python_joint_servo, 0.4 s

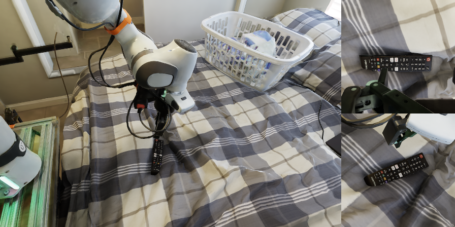R joints -21 21 20 -130 -6 136 25, 470 -1 197, -23 5 -97, 37 93 -4, 88. Camera 334 -479 787, 26 65 -71, 94 -34 3
arm.servo_j([-0.365, 0.359, 0.343, -2.267, -0.103, 2.378, 0.439])
arm.gripper.move(0.088)

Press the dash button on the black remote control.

arm.servo_j([-0.364, 0.362, 0.341, -2.263, -0.105, 2.379, 0.442])
